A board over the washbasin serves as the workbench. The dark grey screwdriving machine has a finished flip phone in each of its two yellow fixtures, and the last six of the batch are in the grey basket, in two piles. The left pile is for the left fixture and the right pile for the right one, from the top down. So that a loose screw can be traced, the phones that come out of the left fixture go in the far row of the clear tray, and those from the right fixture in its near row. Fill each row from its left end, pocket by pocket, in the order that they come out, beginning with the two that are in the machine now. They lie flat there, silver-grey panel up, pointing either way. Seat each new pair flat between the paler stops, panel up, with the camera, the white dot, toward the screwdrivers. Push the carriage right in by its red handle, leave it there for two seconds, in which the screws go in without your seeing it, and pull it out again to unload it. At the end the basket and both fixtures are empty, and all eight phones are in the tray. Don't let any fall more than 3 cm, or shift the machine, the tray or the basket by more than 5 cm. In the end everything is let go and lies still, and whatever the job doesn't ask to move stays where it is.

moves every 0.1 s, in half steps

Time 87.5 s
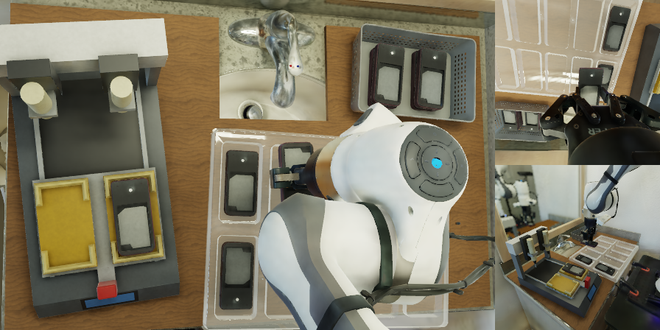C575 R570689259499600500400499495054e562547170

R528526486499524496490e497506514
R518524486498516498490e497504512
R509522488498508498490e498504510
R505520487
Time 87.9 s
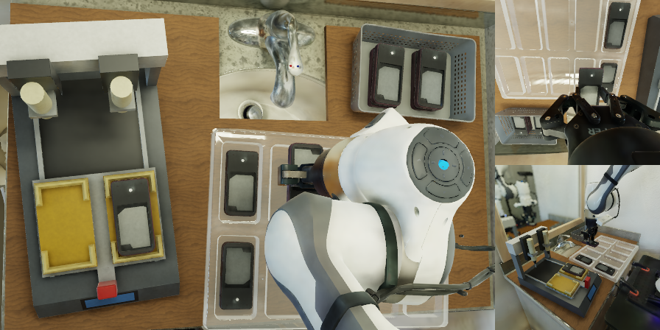C575 R572690259500600500400500503054e562548171

R503520488
R503520488
R505520487
R503518488
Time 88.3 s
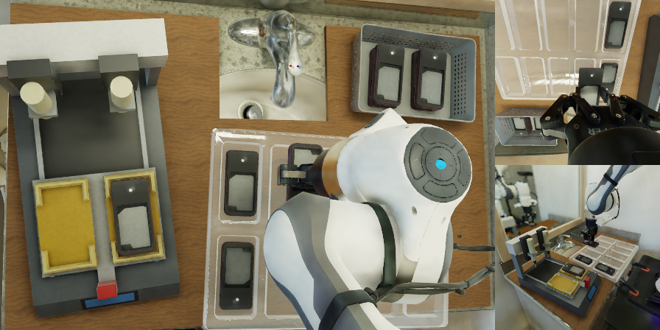C575 R572691259500600500400500503054e561548171

R503514488
R500508490
R499502494
R499498496
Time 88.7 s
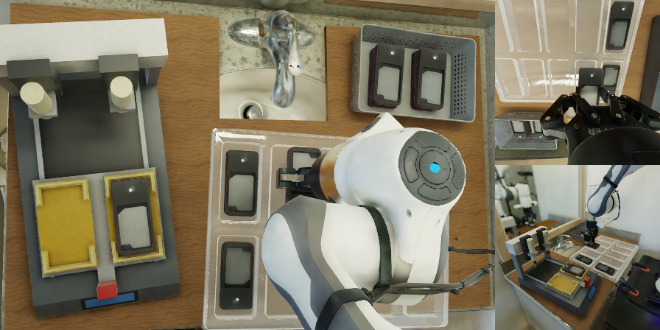C575 R573693258500600499400500503054e561548172

R498496498
R500494498
R500494498
R500494498
R500494498
R500494498
R500496498
hold
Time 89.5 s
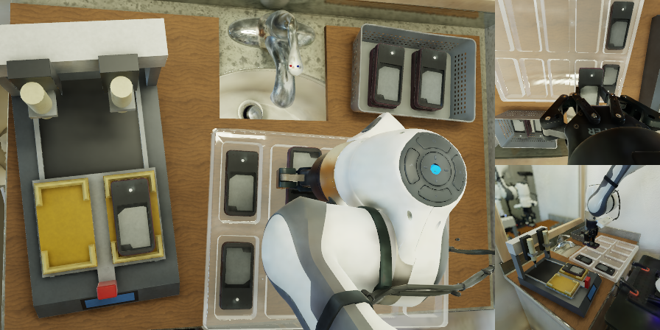C575 R573692258500600500400500503054e561548172

hold
R500528498
R500552498
R500558500
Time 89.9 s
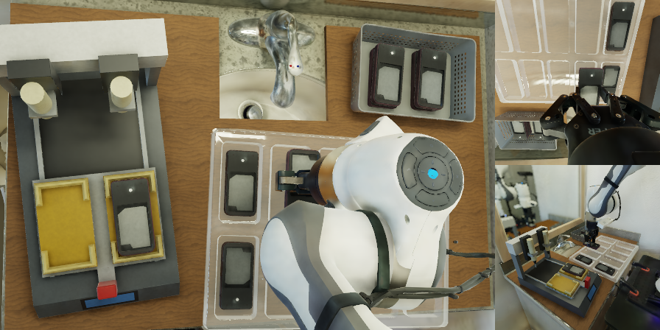C575 R572693257500600500400500503054e561548172

R501566504
R502566509
R502560511
R502554511
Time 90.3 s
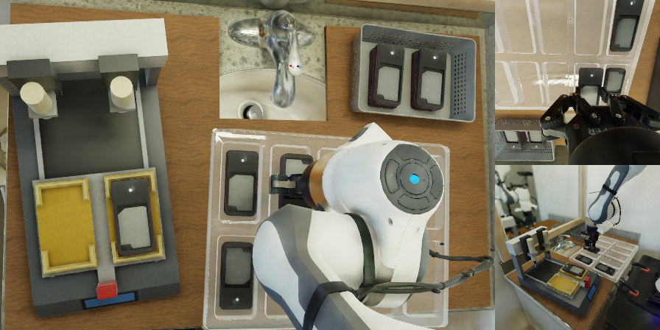C575 R572702256500600500400500503054e562551177

R503542513
R503536515
R503532515
R502532517
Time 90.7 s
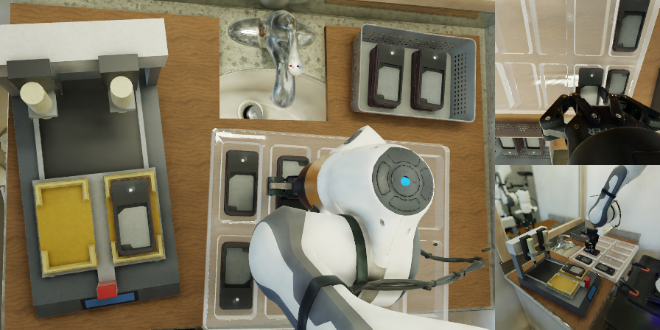C575 R572705256500600500400500503054e562553180

R502534517
R502536517
R504530517
R504524517
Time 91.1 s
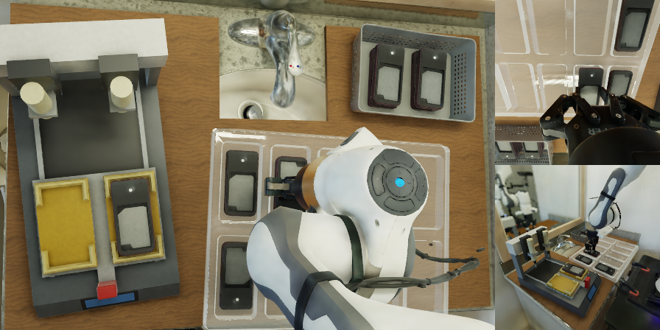C575 R572708255500600500400500503054e563554182

R504520517
R502516517
R502514517
R503514515
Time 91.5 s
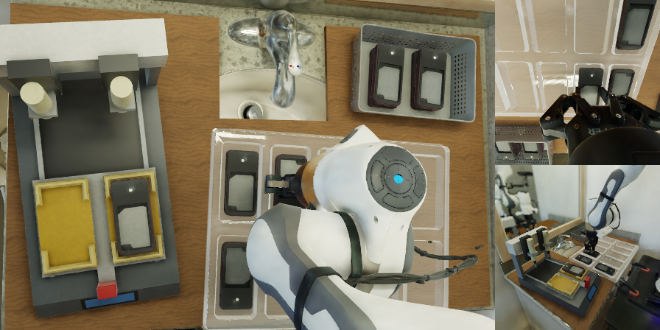C575 R572709257500600500400500503054e563555183

R502512511
R501508504
hold
hold
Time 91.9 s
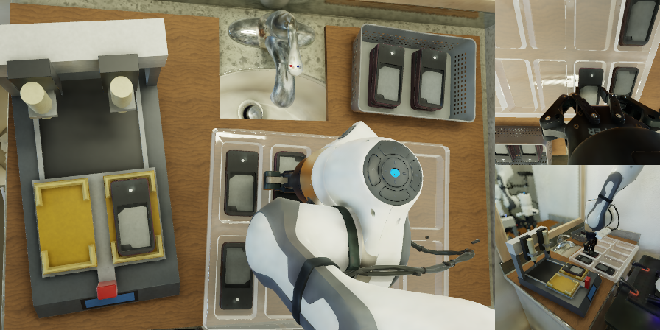C575 R573710258500600500400500503054e563556185

R500496498
R500494498
R500494498
R500496498
R500496498
R500496498
R498496498
R498496498
R501492496
R503490497
R503492495
R502496492
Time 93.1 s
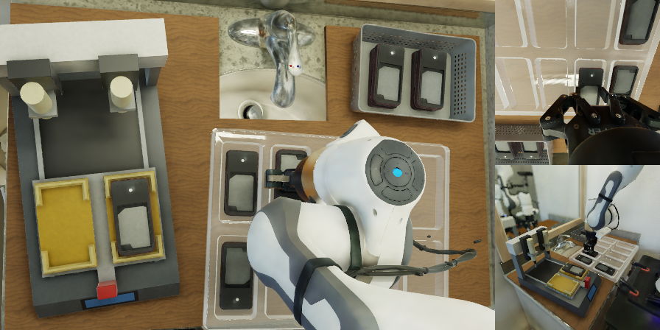C575 R573709259501600500400501503054e563556185

R502500490498498502515
R500502490498498502515
R500500490498498502515
R500500490498498502509
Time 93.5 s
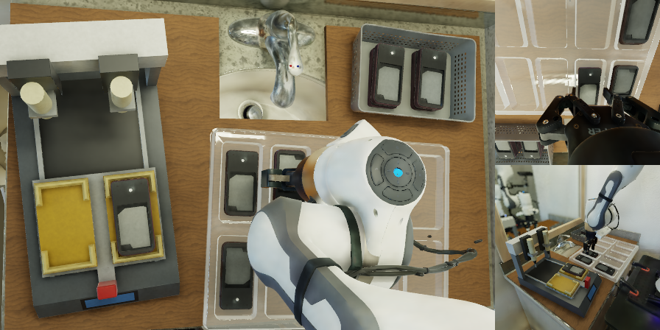C575 R573709259501600500400501503069e563555184

R502472492
R502446492
R517416508498500502500
R530396523
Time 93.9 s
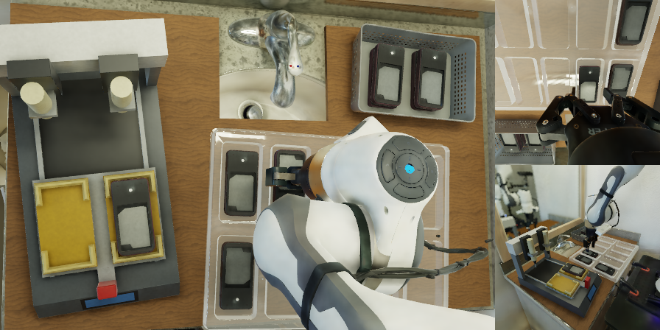C575 R574703259501600500400501504069e563553181

R546412543
R556436558500500502500
R555468558
R556496562
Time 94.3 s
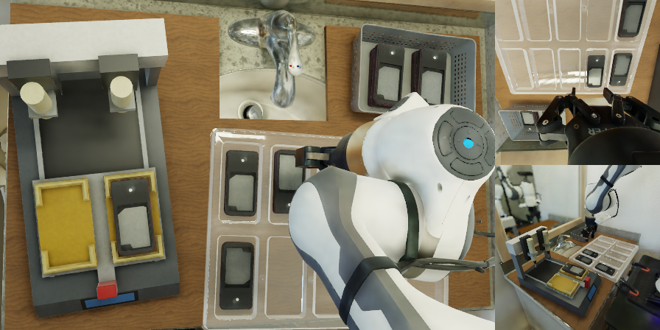C575 R582691266501600502400501505069e564551176

R556514570495500503500
R551524571
R554530578495500503500
R557532583
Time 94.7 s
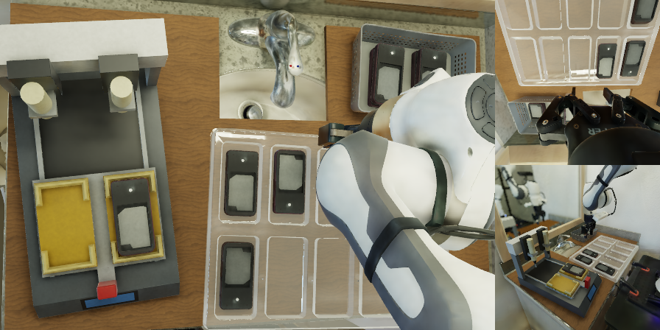C575 R591690275502600501400502506069e567554182

R552532578497500505500
R555530580497500505500
R555532582497502505500
R550530579497500505500
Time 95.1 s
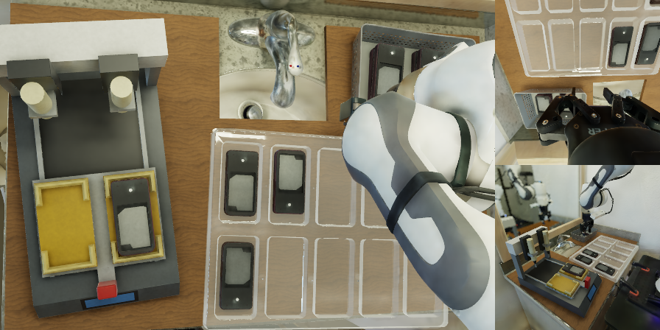C575 R600691284503600501400503508069e571560189

R551532583496500507500
R552532586498500508500
R547532581498500508500
R544532576498500508500
